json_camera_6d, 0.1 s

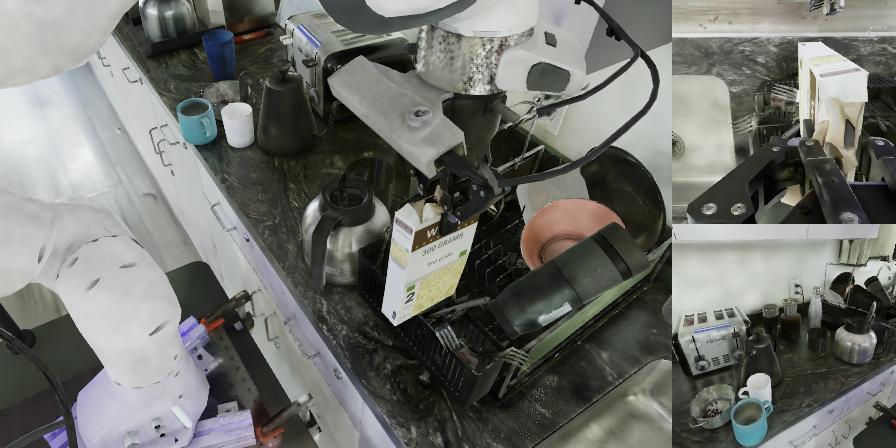R 109 -10 554, 1 70 71, -52 -60 61, 26. Camera 775, 0 -70 -71
{"arm": {"position": [0.109, -0.010, 0.554], "rotation": [-0.855, 0.374, -0.358, -0.518, -0.603, 0.607], "gripper": 0.026}}

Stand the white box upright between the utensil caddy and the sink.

{"arm": {"position": [0.133, 0.016, 0.536], "rotation": [-0.847, 0.375, -0.376, -0.531, -0.605, 0.593], "gripper": 0.027}}
